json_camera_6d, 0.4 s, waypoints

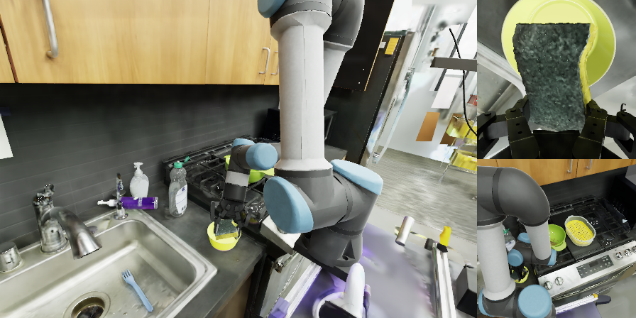R -38 235 697, -19 98 -10, 97 21 14, 55. Camera 708, 12 -91 -40
{"arm": {"position": [-0.038, 0.235, 0.697], "rotation": [-0.158, 0.065, 0.985, 0.968, 0.205, 0.142], "gripper": 0.055}}

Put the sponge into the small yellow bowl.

{"arm": {"position": [-0.039, 0.240, 0.704], "rotation": [-0.158, 0.062, 0.985, 0.968, 0.207, 0.142], "gripper": 0.015}}
